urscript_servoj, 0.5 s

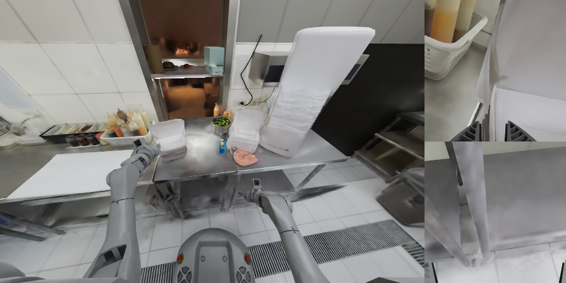R joints -68 0 0 -103 0 -54 -1, 452 -237 -133, 52 -2 -85, -1 -100 2, 119. L joints 54 -1 -20 -112 -24 46 9, 650 396 125, 86 17 -48, 34 -89 31, 22. Camera 63 23 689, 75 -1 -66, 0 -100 1
servoj([-1.1802, -0.0015, 0.0004, -1.7976, 0.0007, -0.9403, -0.0189]) # right
rq_move(3) # right
servoj([0.9457, -0.0177, -0.3540, -1.9461, -0.4209, 0.8002, 0.1549]) # left
rq_move(207) # left

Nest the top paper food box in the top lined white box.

servoj([0.9448, -0.0176, -0.3529, -1.9452, -0.4186, 0.7999, 0.1534]) # left
rq_move(255) # left
